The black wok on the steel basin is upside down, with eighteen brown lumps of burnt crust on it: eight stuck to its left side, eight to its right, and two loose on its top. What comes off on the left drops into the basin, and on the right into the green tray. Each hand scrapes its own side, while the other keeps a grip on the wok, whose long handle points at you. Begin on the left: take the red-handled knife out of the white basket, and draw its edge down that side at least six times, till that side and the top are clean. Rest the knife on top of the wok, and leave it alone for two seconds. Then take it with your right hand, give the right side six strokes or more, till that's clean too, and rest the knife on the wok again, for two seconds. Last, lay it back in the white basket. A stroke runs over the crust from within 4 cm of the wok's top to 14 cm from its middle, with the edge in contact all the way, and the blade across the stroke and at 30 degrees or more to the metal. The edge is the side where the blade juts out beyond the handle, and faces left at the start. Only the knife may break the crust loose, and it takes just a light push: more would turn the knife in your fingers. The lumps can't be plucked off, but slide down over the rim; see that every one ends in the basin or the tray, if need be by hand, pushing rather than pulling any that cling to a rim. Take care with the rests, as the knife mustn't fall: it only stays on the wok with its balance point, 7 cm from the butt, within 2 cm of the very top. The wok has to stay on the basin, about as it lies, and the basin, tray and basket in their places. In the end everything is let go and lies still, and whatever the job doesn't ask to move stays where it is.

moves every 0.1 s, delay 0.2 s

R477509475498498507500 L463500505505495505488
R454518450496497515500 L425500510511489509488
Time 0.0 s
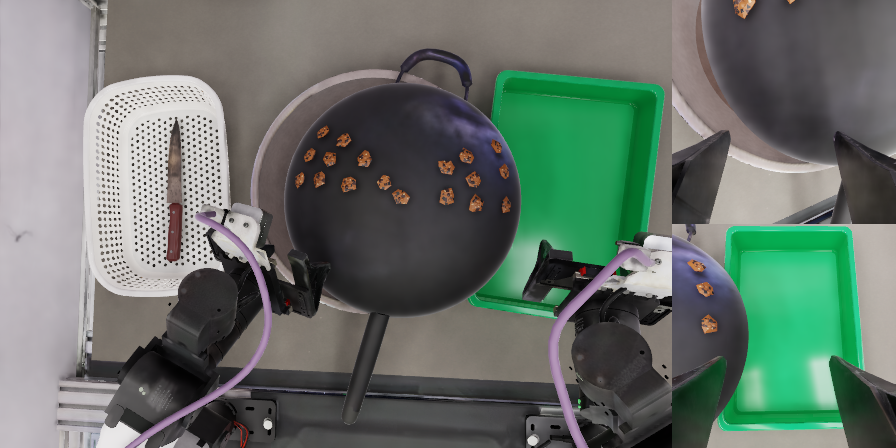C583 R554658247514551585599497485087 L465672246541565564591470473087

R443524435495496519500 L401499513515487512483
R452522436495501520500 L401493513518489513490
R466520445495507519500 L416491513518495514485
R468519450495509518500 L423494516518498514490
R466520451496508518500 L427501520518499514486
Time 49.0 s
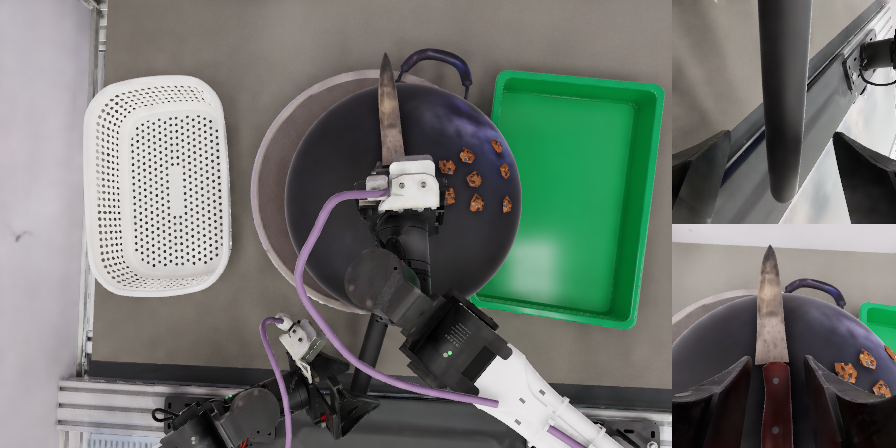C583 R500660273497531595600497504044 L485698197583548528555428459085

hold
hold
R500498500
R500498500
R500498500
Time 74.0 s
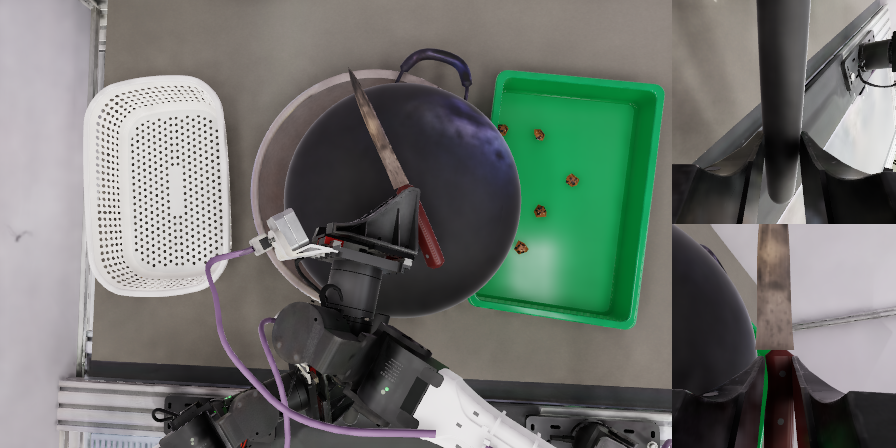C583 R501650264518517597545411508023 L485698197584547528555427459028

R485494530497499557490
R484492531497499557490
R486488531498499555490
R487487530499500552490
R490487527501500544490
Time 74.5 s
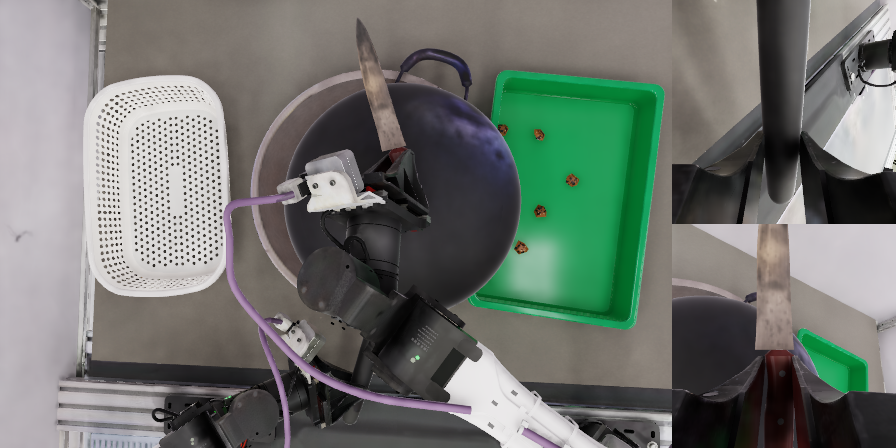C583 R499650275505528596588454509023 L485698197584547528555427459028

R491483524503500539490
R492490518505500529505
R495500513505501520500
R497510507504501513507
R498511505504501509500
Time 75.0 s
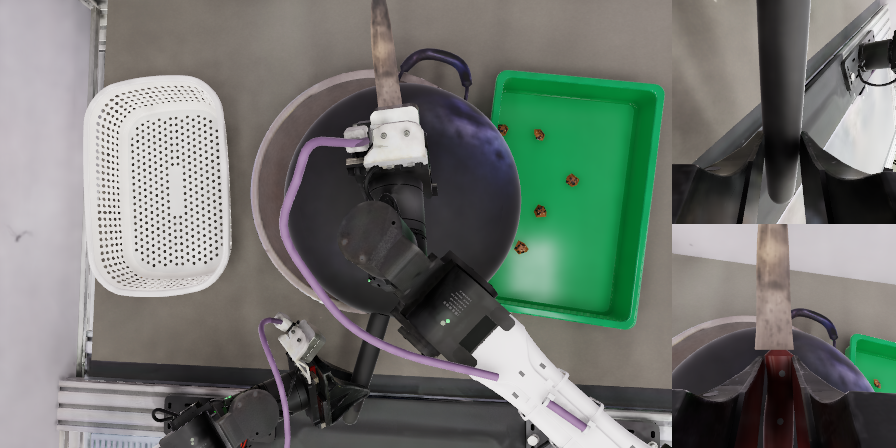C583 R498651283496530595599491507023 L485698197584547528555427459028

R498507505504501509500
R499509505504501508500
R501510504503501507500
R501512504501501505500
R501505504501501505500
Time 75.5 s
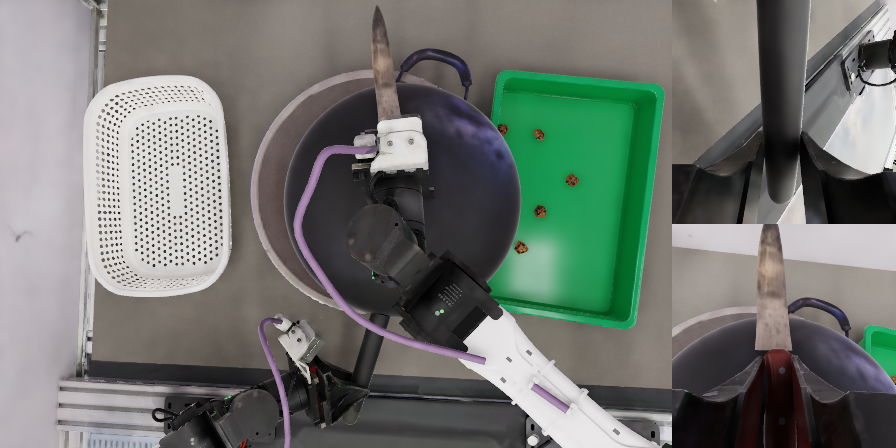C583 R498661283495530595600493507023 L485698197584547528555427459028

R501500504501501505500
R501500504501501504500
R501500504500501504500
R502501503500501504500
R502501503500501503500
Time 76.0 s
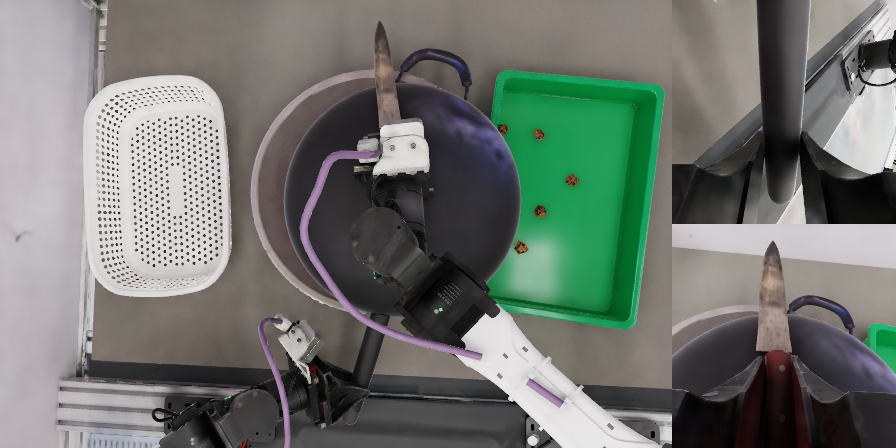C583 R498663283495529596600495507023 L485698197584547528555427459028

R501501503
R501501502
hold
hold
hold
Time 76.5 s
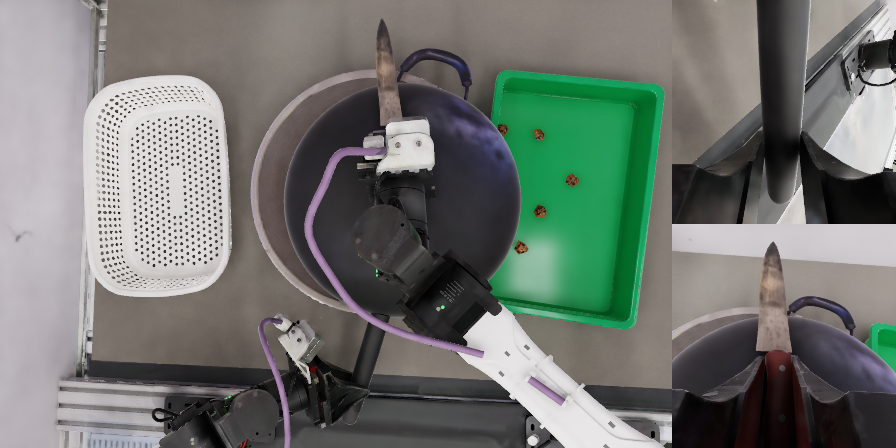C583 R499663284495528596600497506023 L485698197584547528555427459028

hold
R499500500500499500490
hold
hold
hold
hold
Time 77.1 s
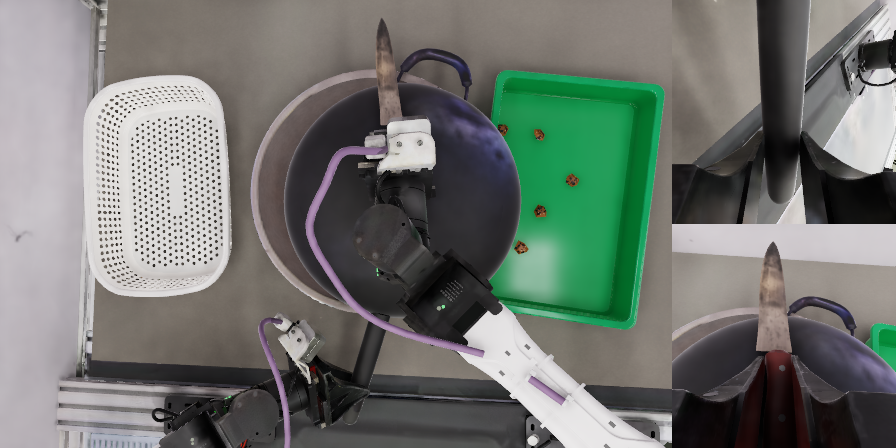C583 R498663284495528596600498506023 L485698197584547528555427459028

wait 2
R501491497
R501481495
R501465489501500497490
R501449484501499495490
R503444479504499487490
R504441475508498480490
R510449469512497470490
R514455468514497462490
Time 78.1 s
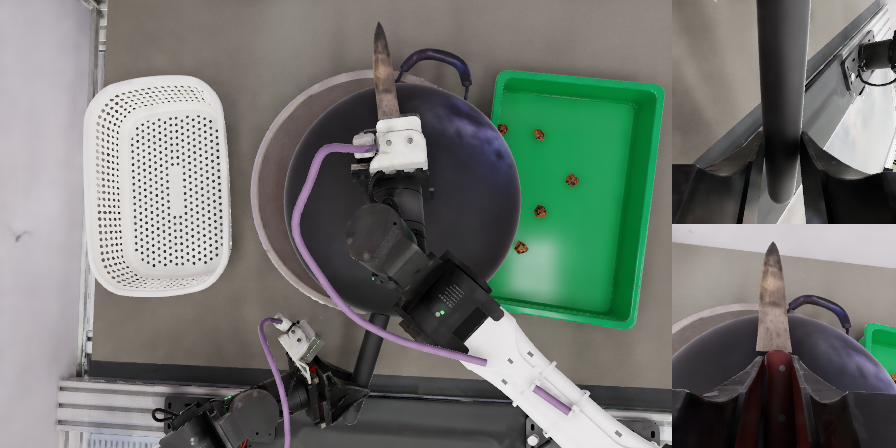C583 R497659282494531595599491509023 L485698197584547528555427459028

R518459468515497456490
R520462468516498454490
R519462469517498453490
R519461469518497453490
R518458469519497454490
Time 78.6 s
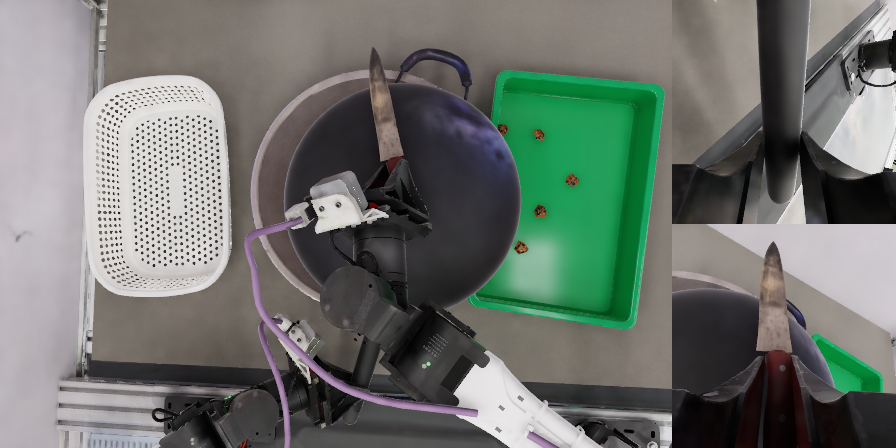C583 R498655270496524597582445517023 L485698197584547528555427459028

R518456469519497455490
R517455469519498457490
R516455470518498459490
R514461474516499466490
R513467477514499472490
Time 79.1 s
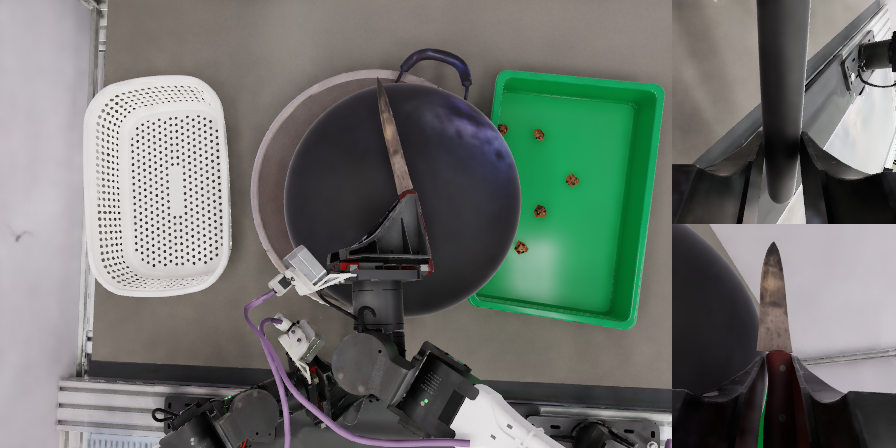C583 R502654259495511599533406512023 L485698197584547528555427459028

R511480483512501482490
R510492487509501489490
R507499491507502496490
R505505494505502500490
R501507495504502502490
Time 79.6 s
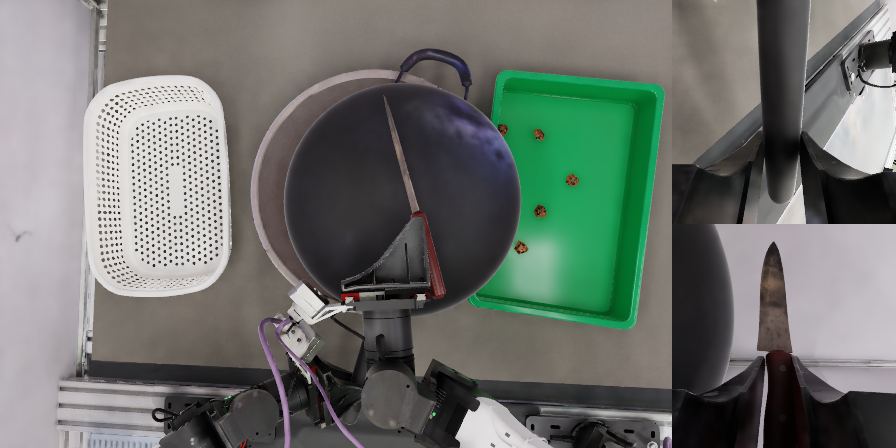C583 R505654254493502600500400502023 L485698197584547528555427459028

R500510496503501502490
R500503496502501503490
R500496496502501503490
R500491496502501503490
R500490496502501503490
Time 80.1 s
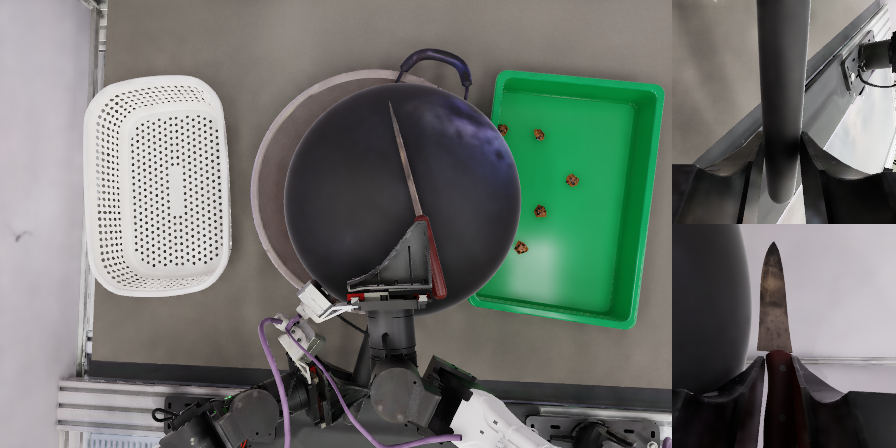C583 R506660253494501600498400500023 L485698197584547528555427459028

R500491496502501502490
R500492496
R499492497
R500494498
R500495499
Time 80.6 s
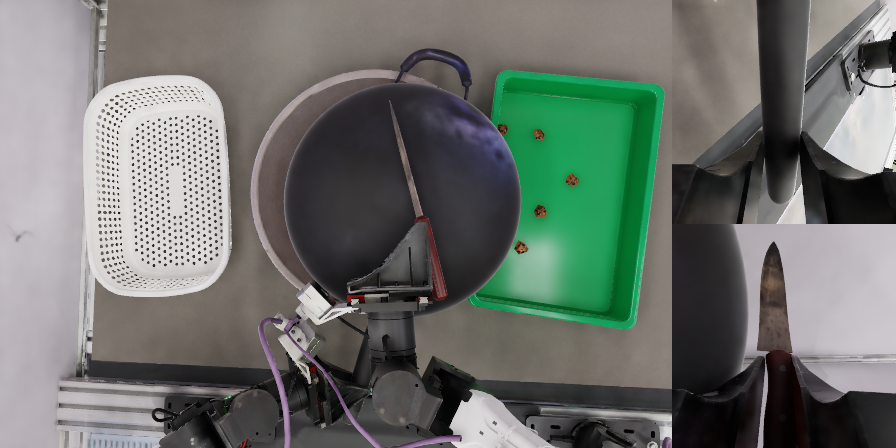C583 R506659253494499600500400499023 L485698197584547528555427459028

R500496500
R499496500
R499496500
R499496501
R499496501
